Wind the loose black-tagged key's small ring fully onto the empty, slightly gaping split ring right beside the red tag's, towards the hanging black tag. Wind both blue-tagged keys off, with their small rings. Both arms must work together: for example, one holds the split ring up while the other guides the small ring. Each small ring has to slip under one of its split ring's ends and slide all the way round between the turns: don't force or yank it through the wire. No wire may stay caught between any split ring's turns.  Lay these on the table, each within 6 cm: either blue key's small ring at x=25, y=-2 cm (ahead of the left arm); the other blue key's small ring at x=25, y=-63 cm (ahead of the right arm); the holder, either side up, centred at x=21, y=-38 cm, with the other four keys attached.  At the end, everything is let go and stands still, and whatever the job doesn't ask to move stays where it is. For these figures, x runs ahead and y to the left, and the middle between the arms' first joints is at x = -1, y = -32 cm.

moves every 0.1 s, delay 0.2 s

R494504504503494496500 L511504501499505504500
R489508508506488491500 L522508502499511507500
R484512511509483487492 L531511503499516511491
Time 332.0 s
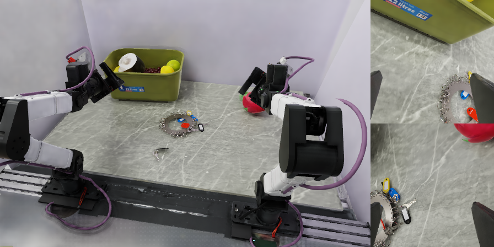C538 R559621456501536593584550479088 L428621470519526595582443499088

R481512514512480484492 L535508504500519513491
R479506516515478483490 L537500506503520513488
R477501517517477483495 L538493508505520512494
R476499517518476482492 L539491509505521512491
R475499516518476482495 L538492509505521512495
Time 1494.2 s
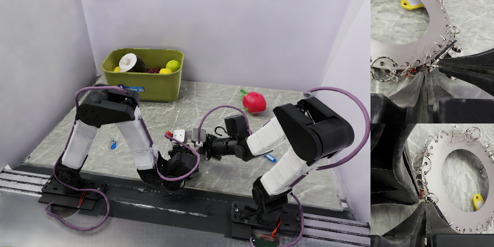C538 R506660418417544534507447585001 L507663418532518593590465476004

R499499497 L499498500
R499500497 L500497500501500501505
R499500497 L500497500501500500505
R499501498 L500497500
R499501498 L500497500
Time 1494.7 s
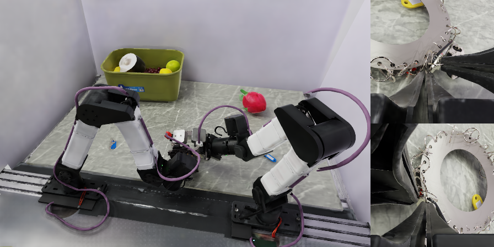C538 R506659418417544534507447584001 L506663418532518593591465476005

R499501498 L500497500
R499501498 L500497500
R499501498 L500497500
R499501498 L500498500
hold
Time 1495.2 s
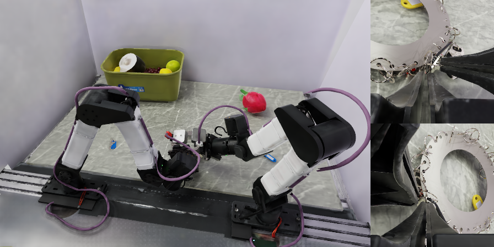C538 R506659418416543534507447585001 L507663418532518593591466476006

hold
hold
hold
hold
hold
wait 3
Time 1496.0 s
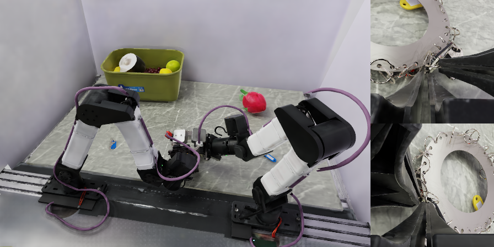C538 R506659418416543534506447585001 L507662418532518593591465476006

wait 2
L498498498499500500500
L497498496498500500500
L495497494497500501505
L494497493497500501505
L492497492492503504500
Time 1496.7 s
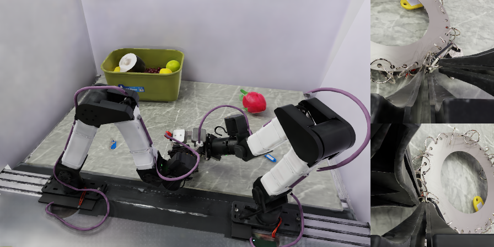C538 R505659417416543532506448585001 L506662418532518593590464476007

R502501501 L491498492488505505500
R502500502 L490498493484506508500
R502501502 L489500492482508509500
R502501502 L490506497479509511500
R502499503 L492512500476511514500
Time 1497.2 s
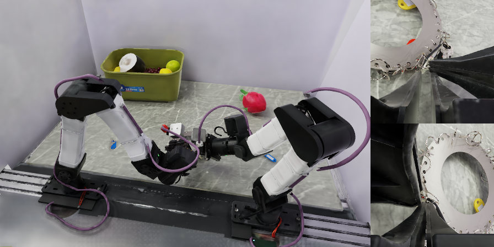C538 R505659417416543532506449586001 L505656415536526590589460476010

R502499503 L494514502473512515500
R502499503 L497513500471513515500
R502499503 L498512498470514514500
R501499503 L497512496469515514500
R501499503 L496513495469516514500
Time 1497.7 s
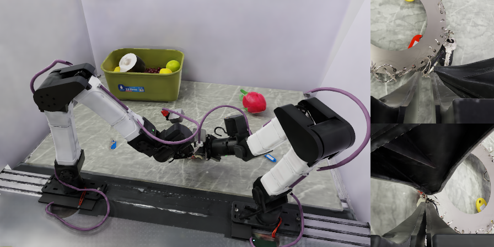C538 R505659417416544531506449586001 L504652419541552575589460479010

R501499503 L496512493469517514500
R501499503 L496510492469518514500
R501499502 L496509492469518513500
R501499502 L496511491469518513500
R501499502 L496517490469518514500
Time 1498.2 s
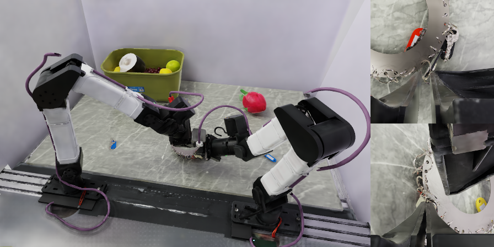C538 R505660417416544532506449586001 L504651423543573554590460481010

L495523488469518515500
L494523487469517514500
L493520487469517513500
L493516488469516512500
L494515488468516511500
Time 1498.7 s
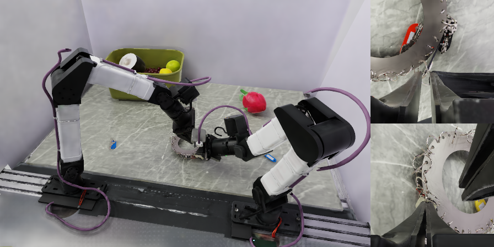C538 R506660417416544532506449586001 L506652427542587525591462480010

L493515487468515511500
L491514483474512509500
L490512482474512509500
L490510482473512509500
L493507486476510507500
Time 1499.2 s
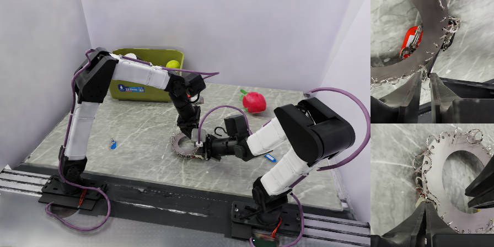C538 R506660417416544532506449586001 L508655430536593499591465478010

L492510488474509508500
L488511485471510509500
L491507485474508508500
L489507484479506506500
L485503480483504505500
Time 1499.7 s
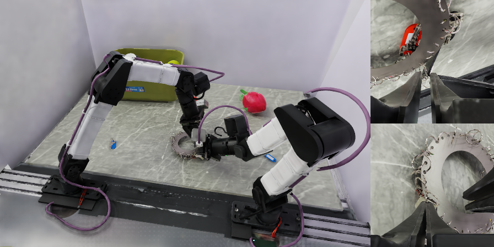C538 R505659417416544532506448585001 L510657432530593479591465476010

L488499481486503504500
L491500484488502503500
L493500486488501503500
L494501488490501502500
L496502491492500502500
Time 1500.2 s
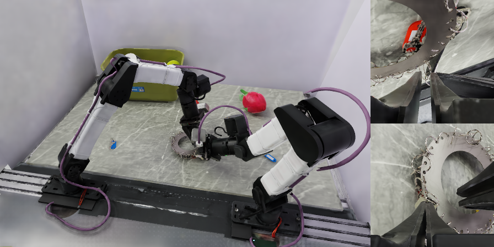C538 R505659417416544532506448585001 L508658430526592470591466476010

L496502494494500501500
L498500497497500501500
hold
hold
hold
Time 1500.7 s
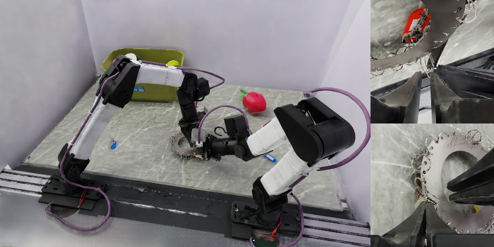C538 R505659417416544532506448585001 L507658428524589462591466478010

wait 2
L503502501
L504504500
L506505500
L507507499
L507507499
L506506498
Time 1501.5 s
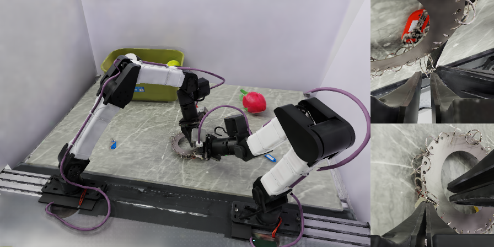C538 R505659417416544532506448585001 L508659428524589462591466478010

L506506498
L506506498
L506507498
L506508498
L505508498
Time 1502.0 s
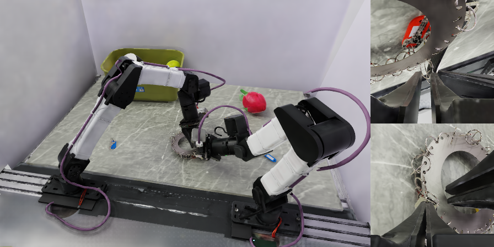C538 R505659417416544532506448585001 L508660428524589462592466478010

L505507497
L504505497
L504505497
L504505497
L504505497
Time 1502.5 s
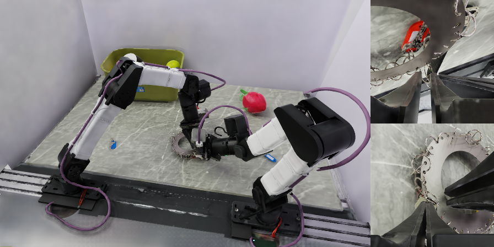C538 R505659417416544532506448585001 L508660429524589462591466478010

L503504497
L502504497
L499503498
L498503499
L497503500
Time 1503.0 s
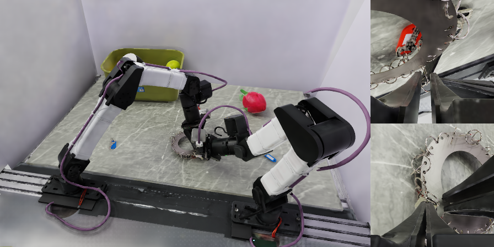C538 R505659417416544532506448585001 L510661428525589463591465478010

L497502500
L498501500
L498501501
hold
hold
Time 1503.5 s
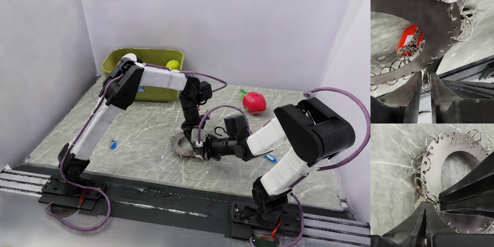C538 R505659417416544532506448585001 L510662427525589462592466479010

L499500500
L500501499
hold
L500501498
L500502497
L501502496
L502500497
L502498498
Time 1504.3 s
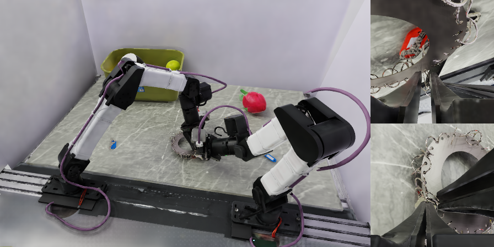C538 R505659417416543532506448585001 L509663427524590463592467479010

L502497498
L501497498
L501497497
L501497498
L501497498
L501497499
L500497499
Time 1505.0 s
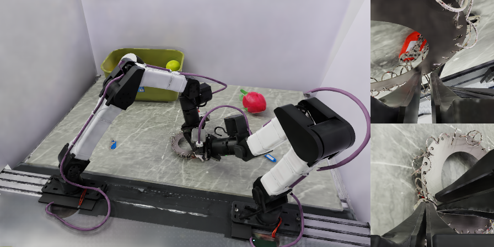C538 R505659417416543532506448585001 L510663427524590463592466478010

L500497499
L500497499
L500497499
L500497499
L500497499
L500497499
L500497498
L499497498
L499496498
L499496497
L499495497
L499495497
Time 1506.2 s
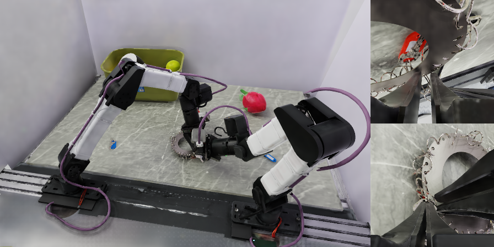C538 R505659417416543532506448586001 L509664427524590463592466479010

L500496499
L500496500
L500497501
L500497501
L500497501
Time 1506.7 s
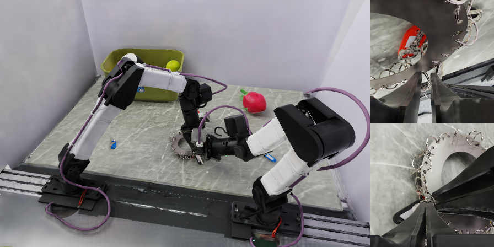C538 R505659417416543532506448585001 L509663426524590463592467478010

L501497501
L501498501
L501498501
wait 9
L501499500500500499505
L501499501500500499505
hold
L502498500
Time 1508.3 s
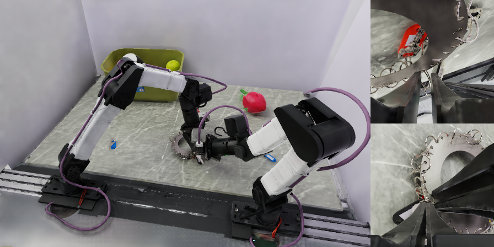C538 R505659417416544532506448585001 L509663426524590463592467478013

L502498500
L502498500
L502498500
L502498500
L502498499
L502499499
L502499499
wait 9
L502499499
L502499498
L502499497
L501499497
L501499496
L501499496
L501499496
L501499496
L501499496
L501499496
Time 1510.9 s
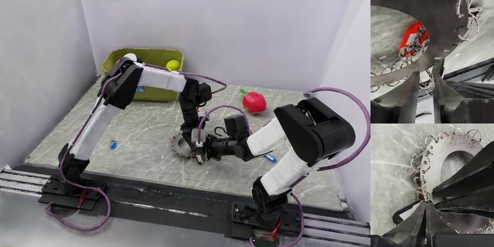C538 R506659417416544532506448585001 L509663426524590464592467478014

L501500497
L501500497
L501500497
L501500497
L501500497
L501500497
L501500497
L501500497
L501500498
L501500498
L501500498
L501500498
hold
L500500498499500500496
L499500499
hold
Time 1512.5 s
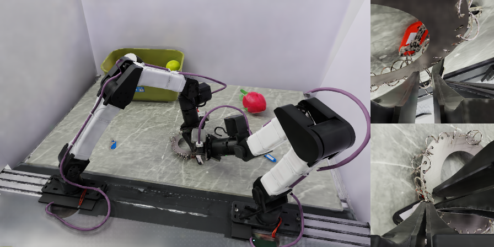C538 R505659417416544532506448585001 L509662426524590464592467478014

L497501500
L497501500
L497501500
L497501500
L497501500
L497501500
L498501501
L498501501
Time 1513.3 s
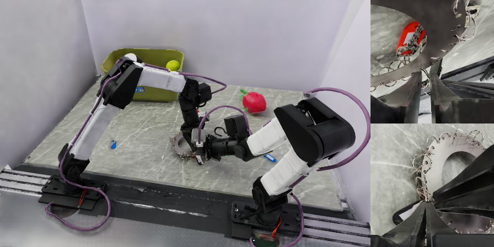C538 R505659417416544532506449586001 L509662425525590463591466479010

L498501501
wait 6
L499501502
L499501502
L499502503
L500502504
L499502504
L499502504
L498502505
L498503505
L498503505
L497503505
L497504505
L497504504
L497504504
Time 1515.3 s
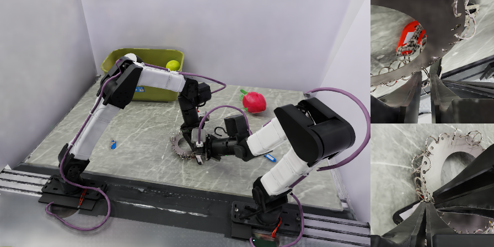C538 R505659417416543532506448585001 L509662425526589463591465479010

L498504504
L498504503
L498504503
L498504503
L498504503
L499504503
L500504504
L500504504
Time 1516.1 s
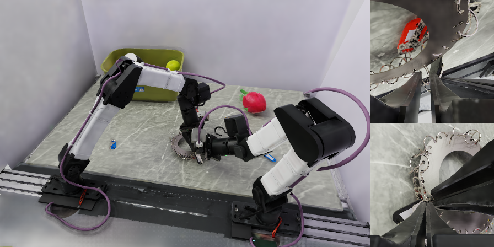C538 R506659418416543533506448585001 L509662425526589462591465479010

R499500498 L500504504
R499500498 L499505503
R499500498 L499506503
R499500498 L499506503
R499500498 L499506503
R499500498 L500506503
L500505503
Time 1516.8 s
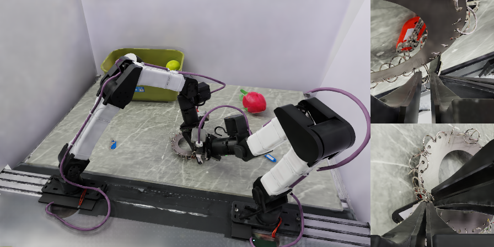C538 R506659418416544533506448585001 L509662425526589461591464479010

R500500498 L500504502
L500502502
R500499498 L500501502
R500499498
R500500498
